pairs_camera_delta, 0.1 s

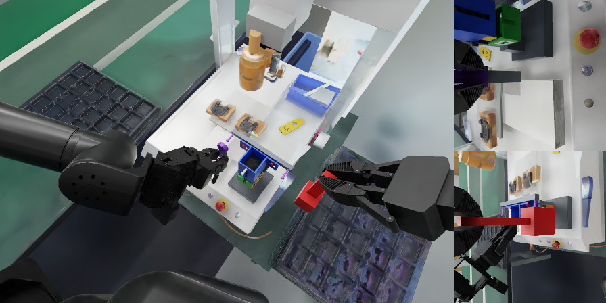R 165 44 375, -53 -6 84, -62 71 -34, 10. L -20 16 618, 42 -16 89, -79 -55 27, 15. Camera 711, 0 -44 -90

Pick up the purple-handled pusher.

R: rotation rx=+0.0 ry=+0.0 rz=+0.1 grip=-10 | L: position x=-1 y=-1 z=-2 rotation rx=+0.2 ry=+0.0 rz=-0.3 grip=-11
